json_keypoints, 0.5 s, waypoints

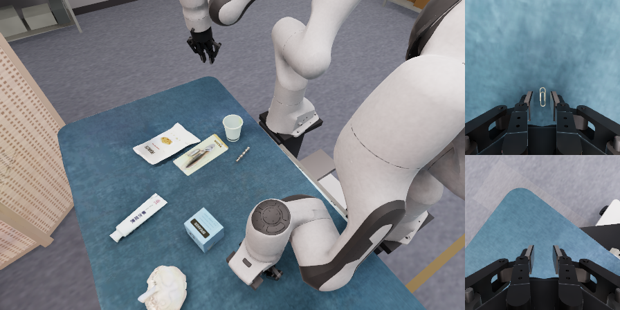R 183 -543 213, -19 -13 -97, -60 80 1, 26. L 412 168 20, -1 0 -100, 25 -97 0, 23. Camera 581 306 795, -32 -53 -79, -86 52 0
{"right": {"points": [205.3, -527.1, 330.2, 196.6, -561.5, 213.3, 169.1, -525.1, 213.5]}, "left": {"points": [412.7, 167.4, 139.8, 417.6, 146.7, 19.7, 406.7, 188.7, 19.9]}}

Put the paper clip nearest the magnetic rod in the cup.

{"left": {"points": [412.6, 167.2, 139.5, 414.6, 158.0, 19.5, 409.6, 177.3, 19.6]}}
